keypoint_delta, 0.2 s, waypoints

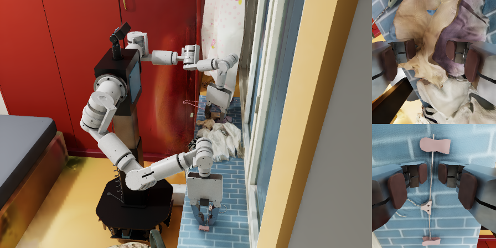R 95 1267 1029, 5 100 -6, -98 6 21, 32. L 194 1234 1852, -6 98 21, 83 17 -54, 63. Camera 1276, 0 56 83, 100 0 0

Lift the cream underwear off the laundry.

R500500500500500500500500500 L500502500482497512518504489
